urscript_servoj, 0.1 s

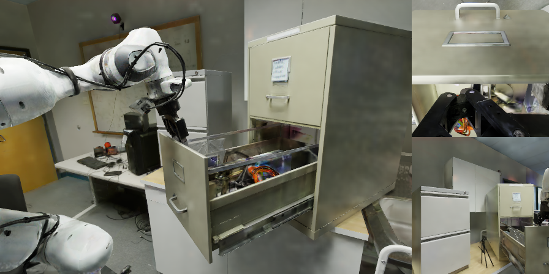R joints 10 -48 -16 -124 -18 90 24, 320 -134 399, 22 -13 -97, 48 88 -1, 58. Camera -165 -553 590, 81 53 -24, 54 -84 -5
servoj([0.1705, -0.8345, -0.2764, -2.1618, -0.3205, 1.5637, 0.4219])
rq_move(72)

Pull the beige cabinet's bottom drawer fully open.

servoj([0.1630, -0.9664, -0.2288, -2.2598, -0.3026, 1.5193, 0.4532])
rq_move(71)
